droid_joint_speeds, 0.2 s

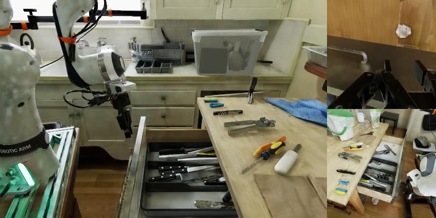R joints 44 8 -15 -160 -55 156 94, 306 126 -68, 14 -34 -93, 25 92 -30, 40. Camera 266 -548 382, 24 86 -45, 96 -26 1

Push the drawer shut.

[-0.01, -0.01, 0.01, 0.00, -0.02, 0.00, 0.01, 0.54]
